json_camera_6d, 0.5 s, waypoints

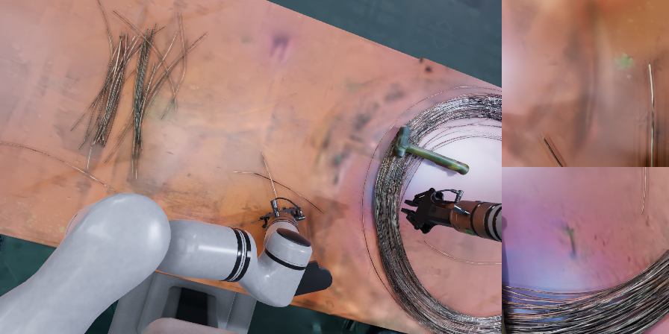R 344 88 661, -16 2 99, -42 90 -9, 13. L 70 106 710, 9 -4 100, -96 26 9, 13. Camera 709, 15 -3 -99
{"right": {"position": [0.344, 0.088, 0.661], "rotation": [0.893, 0.430, 0.131, -0.421, 0.903, -0.087], "gripper": 0.013}, "left": {"position": [0.070, 0.106, 0.710], "rotation": [0.265, 0.964, 0.014, -0.960, 0.262, 0.093], "gripper": 0.013}}

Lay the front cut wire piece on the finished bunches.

{"right": {"position": [0.344, 0.088, 0.661], "rotation": [0.893, 0.430, 0.132, -0.422, 0.902, -0.087], "gripper": 0.013}, "left": {"position": [0.071, 0.106, 0.712], "rotation": [0.266, 0.964, 0.013, -0.960, 0.264, 0.093], "gripper": 0.000}}
